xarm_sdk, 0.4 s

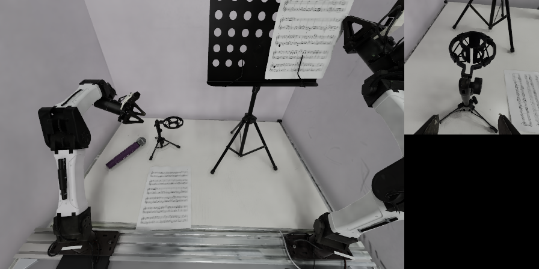R 407 -411 629, 78 38 49, -46 89 5, 8. L 461 299 229, 11 -85 -51, -99 -13 1, 61. Camera -169 14 676, 76 -1 -66, 1 -100 2
right.set_servo_cartesian([407.5, -411.3, 628.7, 6.3, 60.2, 33.1])
right.set_gripper_position(77)
left.set_servo_cartesian([460.8, 299.3, 229.4, 179.2, -59.5, -81.7])
left.set_gripper_position(552)

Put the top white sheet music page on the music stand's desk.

right.set_servo_cartesian([406.4, -416.4, 620.6, 8.7, 60.9, 33.7])
right.set_gripper_position(0)
left.set_servo_cartesian([460.8, 299.3, 229.4, 179.4, -59.6, -81.9])
left.set_gripper_position(558)
